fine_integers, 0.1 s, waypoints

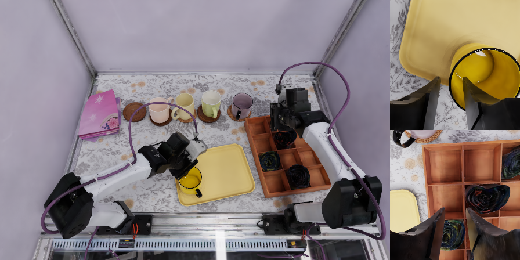R 338 -265 167, 63 7 -78, 11 -99 0, 32. L 189 88 83, 28 -45 -85, -84 -54 1, 32. Camera -177 38 976, 52 1 -86, 0 -100 -1
33757,-26483,16730,-29252,-1707,-10359,3173,18901,8846,8314,24474,-13254,7005,3168

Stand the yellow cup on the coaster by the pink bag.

33751,-26506,16738,-29280,-1706,-10286,3180,19673,7891,7203,24326,-13066,7489,2808
